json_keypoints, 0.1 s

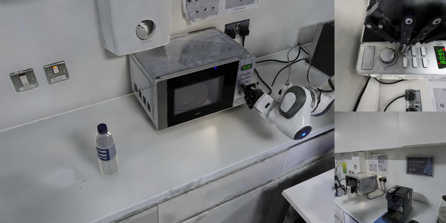R 500 301 125, 100 3 -7, 7 0 100, 0. Camera -357 1013 877, 71 -31 -63, -40 -92 -1
{"arm": {"points": [379.9, 297.3, 133.5, 498.8, 300.8, 115.0, 500.3, 300.8, 135.2]}}

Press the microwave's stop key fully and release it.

{"arm": {"points": [384.0, 298.0, 133.4, 503.4, 300.4, 117.6, 504.3, 300.5, 137.6]}}
